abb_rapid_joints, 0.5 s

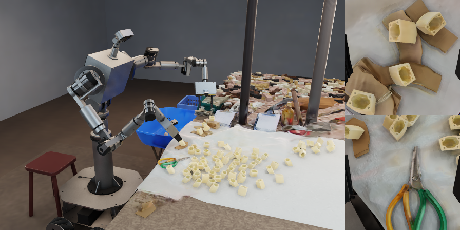R joints 153 -74 -60 -93 46 116 -27, 449 -215 181, 22 62 -75, 77 -59 -27, 69. L joints -1 26 -30 -98 -89 71 10, 482 317 179, 17 -36 -92, -91 -43 1, 72. Camera 967 -1676 858, -32 88 -34, 94 34 0
T_ROB_R: MoveAbsJ [152.6,-74.3,-60.2,-93.2,46.4,115.6,-26.9], vmax, fine, tool0;
T_ROB_R: g_MoveTo 69.1;
T_ROB_L: MoveAbsJ [-0.7,26.3,-30.4,-97.9,-89.4,70.7,9.6], vmax, fine, tool0;
T_ROB_L: g_MoveTo 71.6;

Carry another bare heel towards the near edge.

T_ROB_R: MoveAbsJ [155.9,-75.7,-67.2,-94.1,32.5,113.4,-15.2], vmax, fine, tool0;
T_ROB_R: g_MoveTo 69.5;
T_ROB_L: MoveAbsJ [-0.2,25.8,-30.6,-97.7,-89.6,69.9,10.4], vmax, fine, tool0;
T_ROB_L: g_MoveTo 72.0;
